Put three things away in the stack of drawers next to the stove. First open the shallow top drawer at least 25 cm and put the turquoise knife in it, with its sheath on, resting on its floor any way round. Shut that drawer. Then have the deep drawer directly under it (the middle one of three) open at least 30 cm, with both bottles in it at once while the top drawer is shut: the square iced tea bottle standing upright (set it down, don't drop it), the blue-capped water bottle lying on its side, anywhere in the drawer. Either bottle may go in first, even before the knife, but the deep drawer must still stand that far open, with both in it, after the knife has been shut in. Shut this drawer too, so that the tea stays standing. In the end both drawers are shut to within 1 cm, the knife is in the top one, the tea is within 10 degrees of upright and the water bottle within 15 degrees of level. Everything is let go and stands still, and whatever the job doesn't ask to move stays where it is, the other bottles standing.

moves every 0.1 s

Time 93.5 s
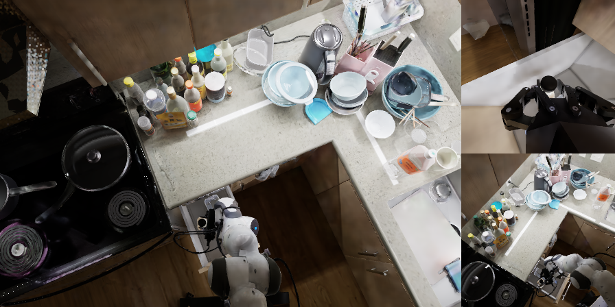C577 R469925262430571508512500599051e516770218

R498505494500500500511
R499504495
R499503497
hold
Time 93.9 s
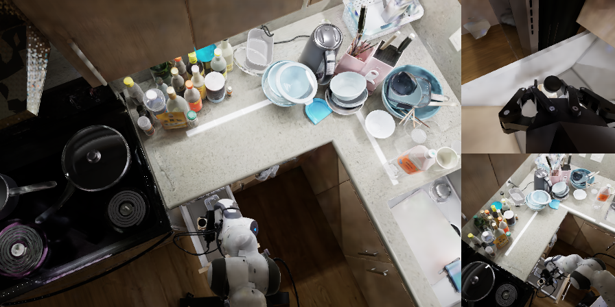C577 R468926260430571508511500599058e516770217

hold
hold
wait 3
R507490500
R512481499
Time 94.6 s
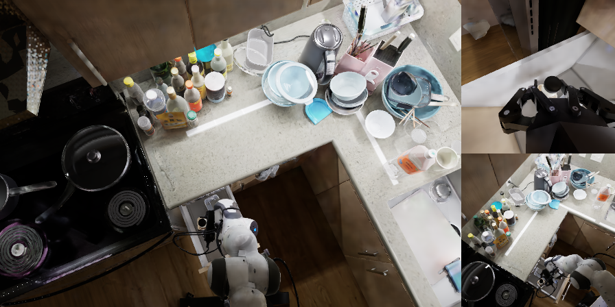C577 R468926261430571508512500599058e516770217

R524467493502499499500
R535454485503497497500
R540454473505495494495e515438501
R539457462506493492495e513438499
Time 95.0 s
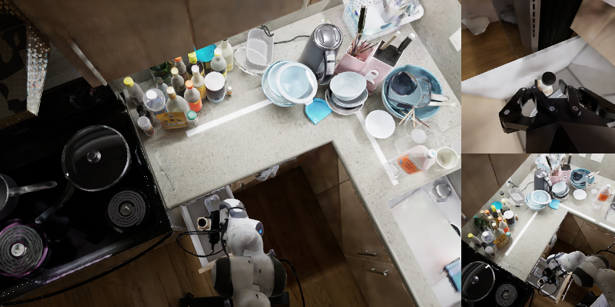C577 R474920260431572510510496599056e519763218

R535463455507491490500
R531467450507490489500
R530469449508490489500
R530470451508490489500
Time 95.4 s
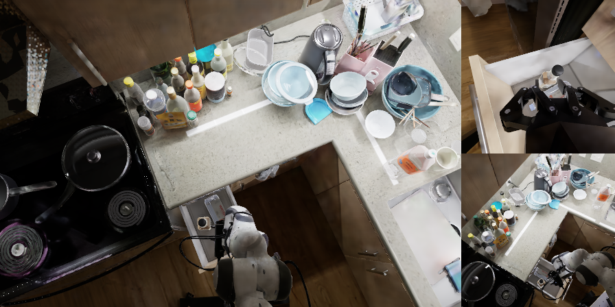C577 R485913248439579511500485599053e521750217

R531470453508490489492
R531470454509490489492
R531470456509490490494
R523475468506492493500
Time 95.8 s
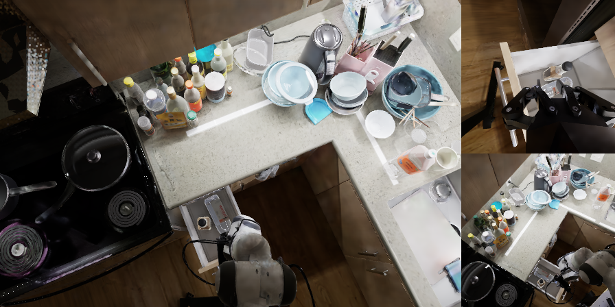C577 R492909236447584513488477597045e522742216

R521476472506493494500
R520478476506494494500
R519479477506495494500
R518481478505495494500
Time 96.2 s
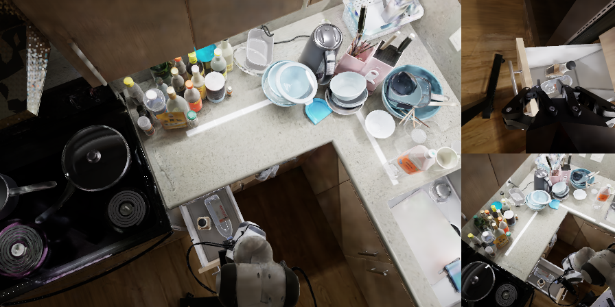C577 R497905230451586515481473594045e523737215

R516482481504496495500
R512484487503497497500
R510485490502497497495
R508486492503497498495
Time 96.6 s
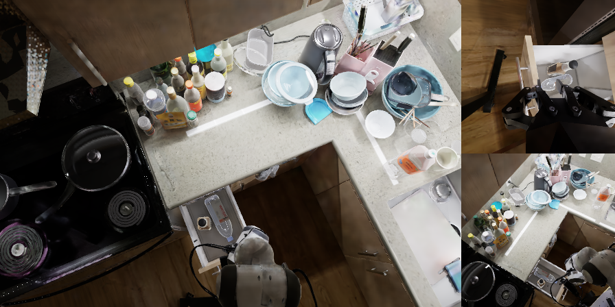C577 R500904226454587516477471593041e523735214

R508486491503498498500
R509486490503498498500
R508486490503498498500
R507486492503498498500
